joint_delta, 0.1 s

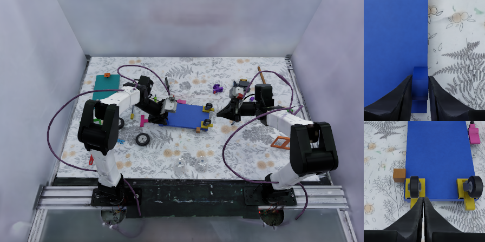R joints 7 88 45 3 -69 -41, 312 -116 127, 16 95 -25, 99 -15 4, 0. L joints -16 107 73 -47 45 79, 321 115 54, -9 -70 -70, -99 14 -1, 14. Camera -194 36 937, 50 1 -86, 0 -100 -1

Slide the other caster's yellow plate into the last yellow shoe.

R576528714265610495500 L500500500500500500486
